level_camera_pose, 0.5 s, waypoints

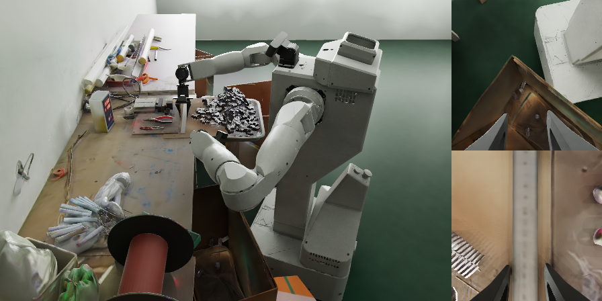R -216 1003 1790, 2 93 -38, -100 0 -4, 32. L -31 1002 1385, 31 82 48, 82 2 -57, 36. Camera 1021, 0 56 83, 100 0 0
R446751698502593462400500496032 L492750596531582548582502443036

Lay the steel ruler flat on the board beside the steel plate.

R446732698502592462400500497031 L492750596531582548582502443038
